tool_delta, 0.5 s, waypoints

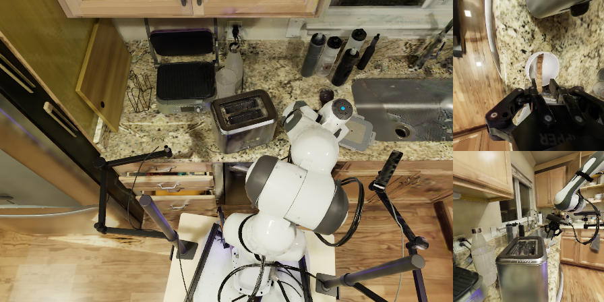R 353 1050 632, 0 94 34, 0 -34 94, 33. Camera 1970, 0 89 45, 100 0 0

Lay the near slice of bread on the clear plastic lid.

R497498499499499500499
